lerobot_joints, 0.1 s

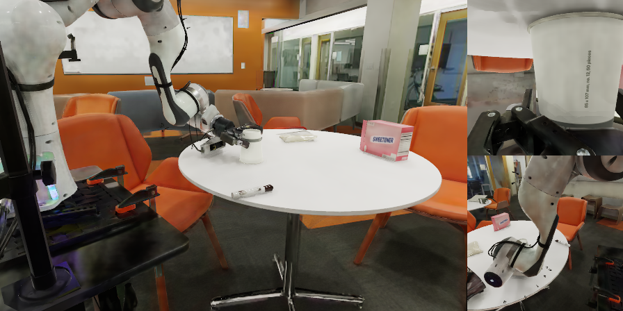R joints 22 54 -4 -98 -77 104 149, 636 -41 67, 25 -93 -27, 97 26 0, 86. Camera -69 -721 328, 63 71 -30, 75 -66 0
{"j1.pos": 21.9, "j2.pos": 53.7, "j3.pos": -4.0, "j4.pos": -97.6, "j5.pos": -77.0, "j6.pos": 103.8, "j7.pos": 149.0, "grip.pos": 97}

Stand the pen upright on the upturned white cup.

{"j1.pos": 22.0, "j2.pos": 50.9, "j3.pos": -3.7, "j4.pos": -99.7, "j5.pos": -77.0, "j6.pos": 104.0, "j7.pos": 148.0, "grip.pos": 100}
